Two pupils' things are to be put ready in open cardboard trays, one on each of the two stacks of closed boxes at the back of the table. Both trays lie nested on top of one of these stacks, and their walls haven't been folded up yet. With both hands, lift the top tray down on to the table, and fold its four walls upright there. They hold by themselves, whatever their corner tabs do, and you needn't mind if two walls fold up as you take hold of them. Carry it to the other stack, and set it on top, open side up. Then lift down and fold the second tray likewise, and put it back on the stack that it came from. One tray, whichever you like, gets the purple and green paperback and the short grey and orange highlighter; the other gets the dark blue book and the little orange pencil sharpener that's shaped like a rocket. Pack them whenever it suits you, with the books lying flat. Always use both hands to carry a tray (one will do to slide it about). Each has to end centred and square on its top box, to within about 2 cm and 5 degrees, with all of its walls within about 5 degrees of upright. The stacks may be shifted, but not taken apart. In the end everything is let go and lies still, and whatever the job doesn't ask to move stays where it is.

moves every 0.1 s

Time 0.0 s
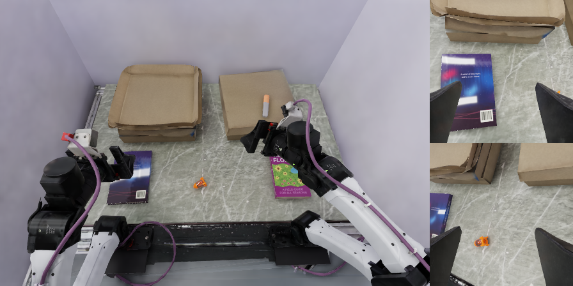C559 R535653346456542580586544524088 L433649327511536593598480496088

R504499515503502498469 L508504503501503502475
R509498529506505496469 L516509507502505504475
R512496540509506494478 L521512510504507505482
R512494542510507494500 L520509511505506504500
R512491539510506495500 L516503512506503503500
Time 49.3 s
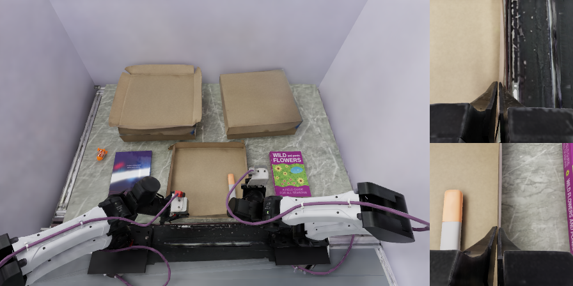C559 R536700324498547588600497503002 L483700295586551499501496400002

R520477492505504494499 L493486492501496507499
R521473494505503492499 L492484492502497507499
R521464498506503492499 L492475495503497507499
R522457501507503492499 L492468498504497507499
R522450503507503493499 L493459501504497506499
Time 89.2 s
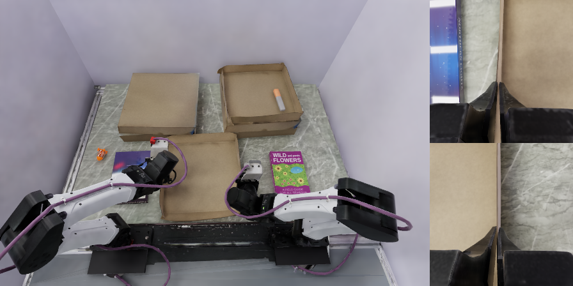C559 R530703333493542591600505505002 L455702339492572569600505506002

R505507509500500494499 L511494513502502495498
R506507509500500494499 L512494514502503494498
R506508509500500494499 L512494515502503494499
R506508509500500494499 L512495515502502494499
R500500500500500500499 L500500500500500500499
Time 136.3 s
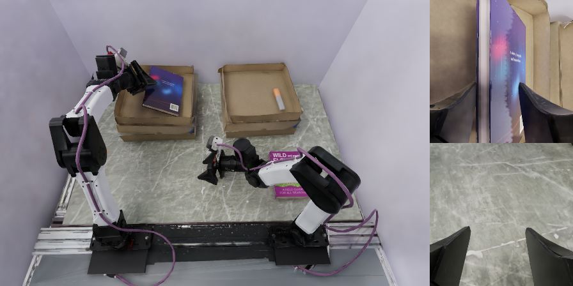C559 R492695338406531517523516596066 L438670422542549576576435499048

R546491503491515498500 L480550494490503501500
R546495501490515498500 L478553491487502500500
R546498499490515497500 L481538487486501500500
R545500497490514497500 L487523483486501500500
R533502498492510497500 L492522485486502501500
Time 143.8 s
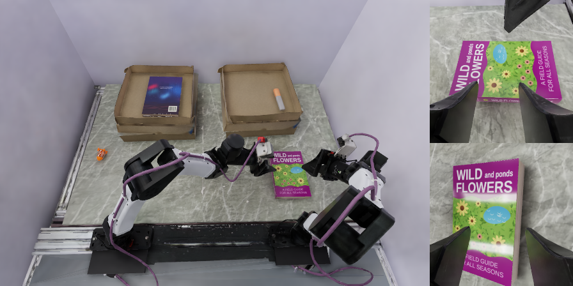C559 R595693341466560572590542507066 L561686340599514505504504400048

L505546501499501508500
L503545503499500508500
L501545504499500508500
L500544504499499508500
L500545504499499508500
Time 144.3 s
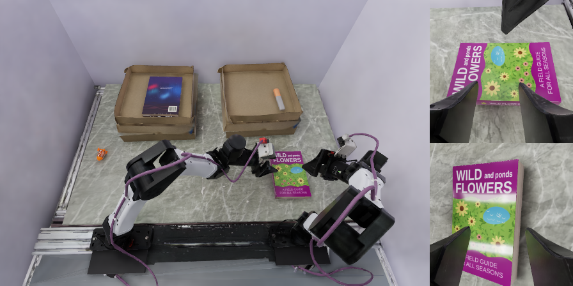C559 R595693341466560572591542507066 L562687340599514504503504400048

L499545504499499508500
L499543503499499508500
L498534503499499507500
L498521502499499504500
L499509502
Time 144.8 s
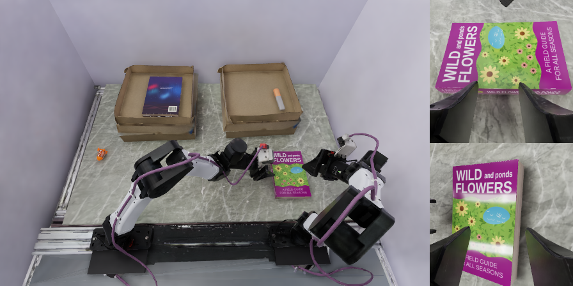C559 R595693341466560572591542507066 L562697340598520503502504400048

L500503502
L500501502
L499502501
L498504501
L498504500
L499504500
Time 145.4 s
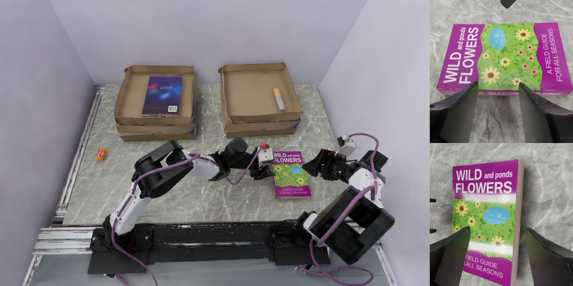C559 R595693341466560572591542507066 L562697340598520503503504400048

L499503499
L499503499
hold
hold
hold
R496510501498500503500 L497512499498500502540
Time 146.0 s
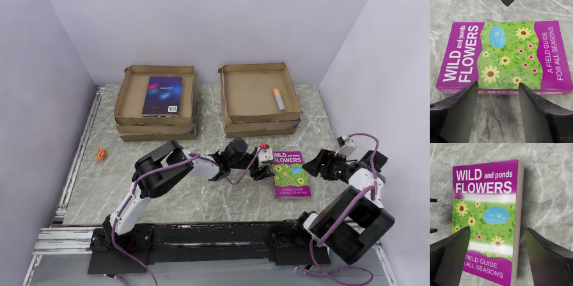C559 R595693342467560572591542507066 L562698341598520504503504400053

R492520502495500505500 L494522498497500504540
R491531502492500508500 L495533498496500506528
R489541499489500510500 L497539498495500507500
R488539496490500509500 L500533498496500505500
R487531494492500506500 L504524499498500503500
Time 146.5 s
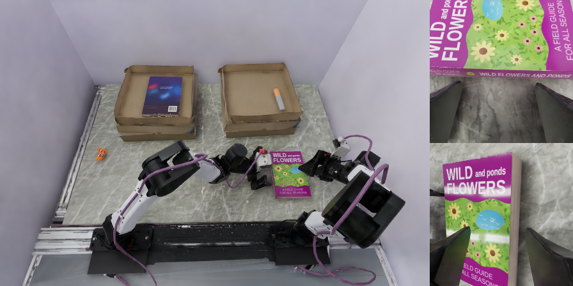C559 R594702343461562568587550504066 L561710340596528503503500400087

R480519493494500506500 L511508499
R474512491494499507500 L514504499499500500500
R471510487494499509500 L511505496
R473507486494499510500 L507507493498501502500
R477505486495499509500 L503508492498501503500
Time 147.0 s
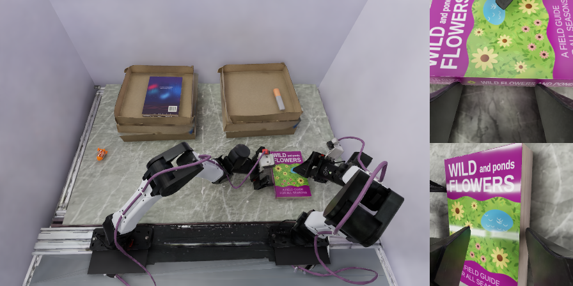C559 R590705343458562566585553504066 L564711340596527503503500400087

R475505485494498511500 L502509492498501503500
R475503485494498510500 L502509492498501503500
R475500486494498509500 L502509492498501503500
R475495486494498507500 L502509493498501503500
R475490486494498506500 L502508493498501503500
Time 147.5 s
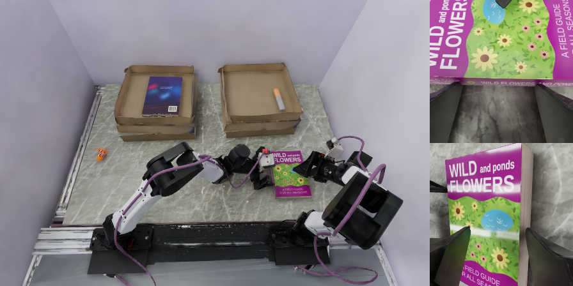C559 R590703343460563567586551504066 L564711340596527503503500400087

R473485485494497504500 L502508493498501502500
R473481485494497502500 L502508493498502502500
R470478484492498500500 L501508493
R469477483491498499500 L501507494
R467480482490499497500 L500507494
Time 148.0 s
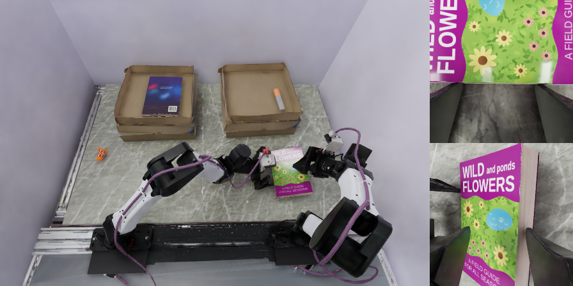C559 R587693343467566568592538508066 L564711341596527503504500400087

R467483482489500496500 L500506495499501501500
R467488481488501493500 L499505496
R468491481488502492500 L499504497
R467495481488504492500 L499504497
R468497481488505493500 L499503497
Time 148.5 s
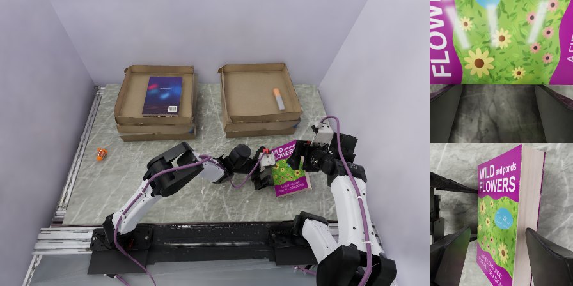C559 R577683343479570568598519511066 L564711341596527503504500400087

R468502482488506494500 L493501499499501500500
R472506482488507493500 L486500500500500500500
R478511483489509492500 L474493500
R484513484490510491500 L461485500
R495515486490511491500 L461484499
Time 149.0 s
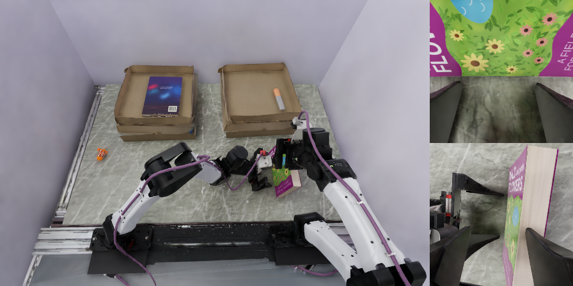C559 R563678341483573567599511513066 L560711339596528503504500400087

R498514489491511491500 L458477502
R497513492493510490500 L457470506
R500513492494509491500 L463470506
R498512493495508491500 L465465506502501496500
R500510495497508491500 L468462506504502495500
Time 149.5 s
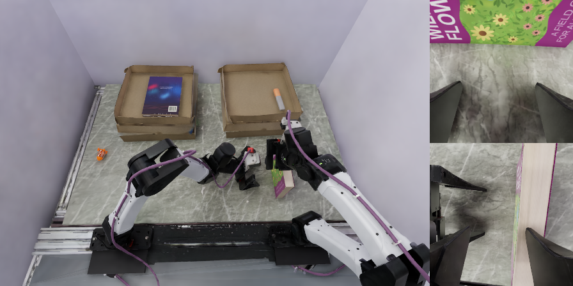C559 R558679341489575565599506510065 L547709339595532504505496400087

R499508497498508491500 L469462502504503495500
R498506498499507492500 L471460503504502494500
R503501500500507494500 L481464504505502493500
R505495502501507496500 L487471503505502494500
R508492501501506497500 L491477502504503495500
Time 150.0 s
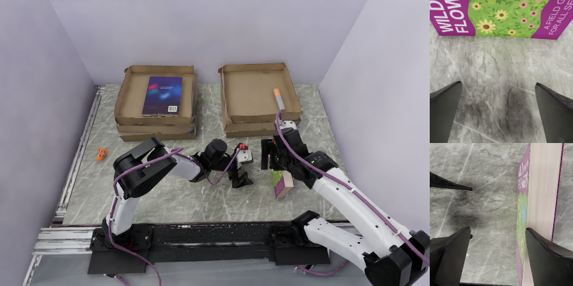C559 R555679341494575565600502507065 L541704339595532504505496400087

R509490502502505497500 L492479502504502495500
R524496502503504496500 L492479502504502495500
R536502501505504496500 L492478503504502495500
R543505501506503496500 L494478504504501495500
R530517499506500496500 L498480504504501495500
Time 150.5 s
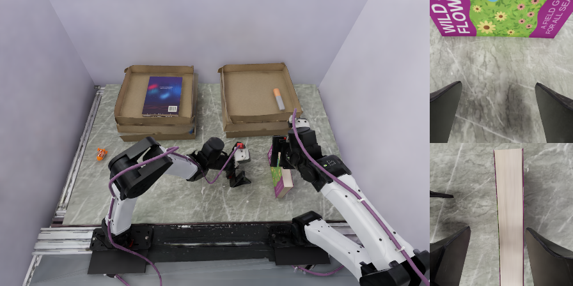C559 R564676341498571570600503499065 L539700339595530503504497400087

R513523500506497495500 L500488502503501497500
R502527502505496496500 L501497499
R500519503505497496500 L500503499
R500513505505498497500 L500503500
R500510506504499497500 L500502500
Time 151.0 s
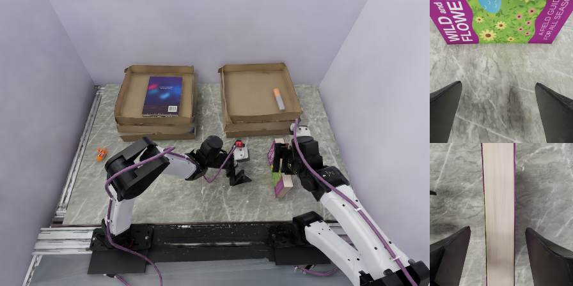C559 R566682341497569572600502502065 L539698339596527502503499400087

R502513504503499497500 L500502501
R502515502502499497500 L500502501
R502516502501500497500 L500502501
R502515502501500497500 L500502501
R502512502502500497500 L500502500
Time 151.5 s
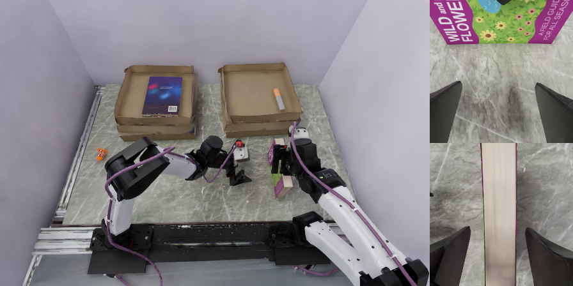C559 R566685341497568573600502502065 L539698339596527502503499400087

R502511501501500497500 L500502500
R503509501501500497500 L500502500
R503507501501500497500 L500502500
R503507501501500497500 L500502500
R503508500500500497500 L500502500
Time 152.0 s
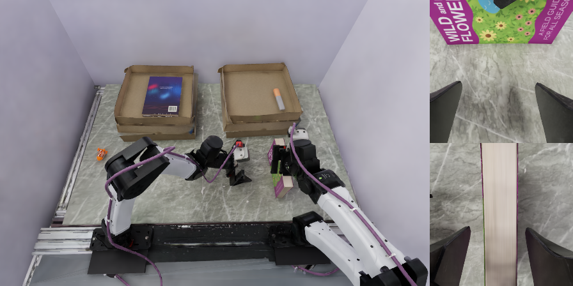C559 R566687342497568574600502503065 L539698339596527502503499400087

R503507500500500497500
R502503500
R502501501 L500502501
R502500501 L500502501
R503500500
